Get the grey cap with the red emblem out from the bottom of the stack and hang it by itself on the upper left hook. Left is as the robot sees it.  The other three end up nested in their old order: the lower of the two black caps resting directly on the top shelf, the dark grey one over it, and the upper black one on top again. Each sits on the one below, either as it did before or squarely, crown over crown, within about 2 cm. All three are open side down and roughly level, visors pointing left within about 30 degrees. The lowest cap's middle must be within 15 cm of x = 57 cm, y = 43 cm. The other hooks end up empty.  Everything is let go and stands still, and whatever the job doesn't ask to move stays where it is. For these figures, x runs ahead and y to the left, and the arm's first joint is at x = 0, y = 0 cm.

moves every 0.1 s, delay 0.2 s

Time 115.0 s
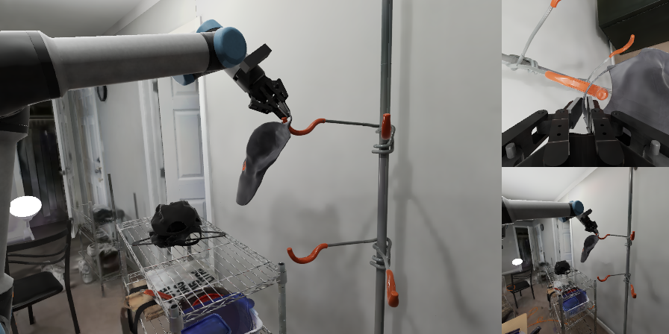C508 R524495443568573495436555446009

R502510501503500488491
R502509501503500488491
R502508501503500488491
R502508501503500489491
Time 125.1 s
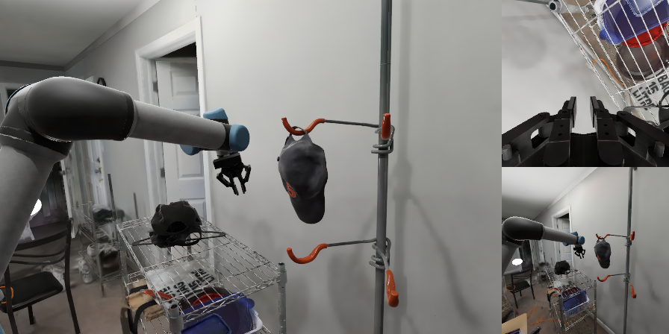C508 R487563506522595524402521504019

R439573540499521532500
R438571537497522532500
R434571535495523533500
R433569533493523533500
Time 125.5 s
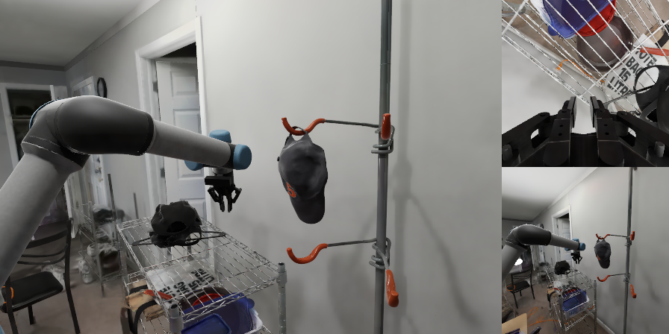C508 R472583518499597524403493522019

R437563529492522530500
R444554524492520526500
R454543518492516521500
R467531513494512515500
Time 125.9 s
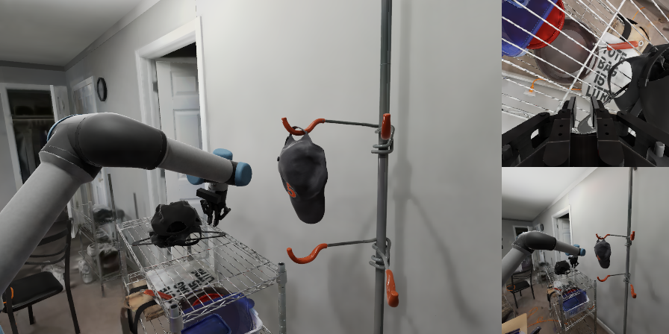C508 R457599525477595522414470540019

R479520508496508510500
R488512505498504506500
R493506503499502503500
R497503502
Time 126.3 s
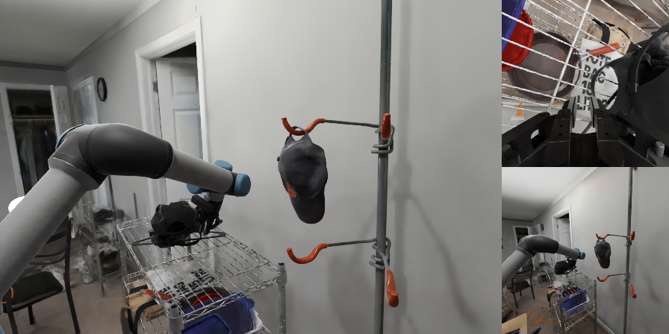C508 R448607529466592520424461551019

R498502501
R499501501
hold
hold
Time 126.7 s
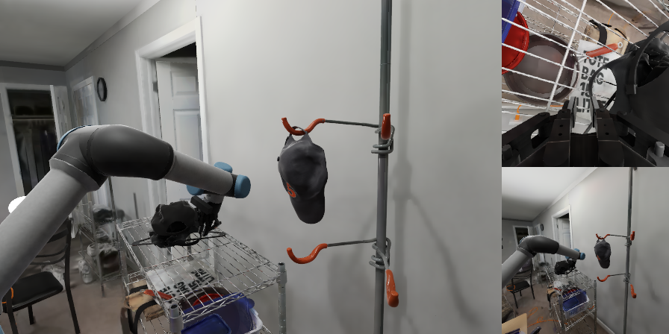C508 R447608529465591520425460552019

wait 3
R496503502499500501500
R493506503
R489510504499500502500
R487512505
R486513506499500503500
R486514506
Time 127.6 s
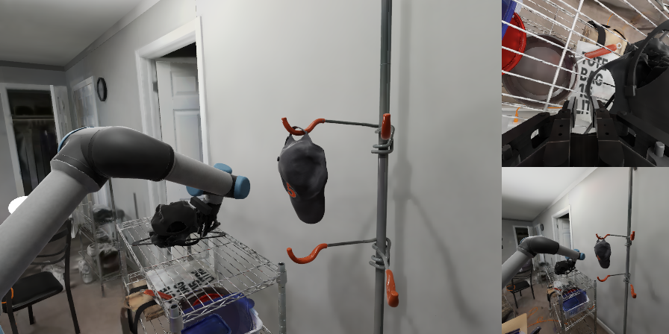C508 R445610530464591520425459553019

R488515506
R489516505
R490516505
R491516504
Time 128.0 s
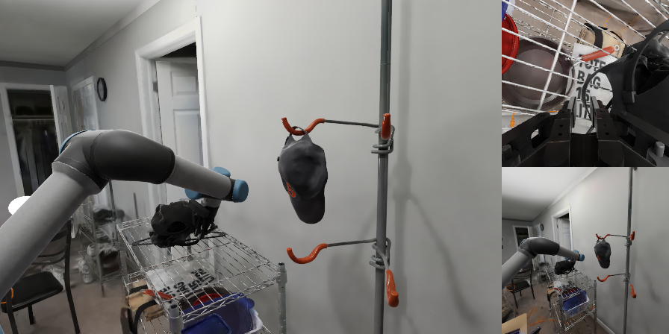C508 R442613531462591519426458553019

R493514503
R495512502
R496510501
R497508500
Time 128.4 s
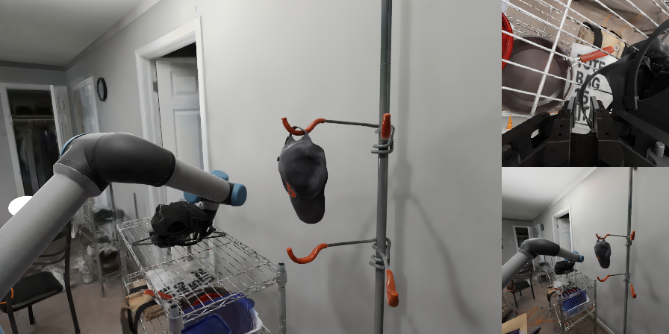C508 R440616533462590519426458553019

R498506499
R498504499
R499503499
R499503498499500500482
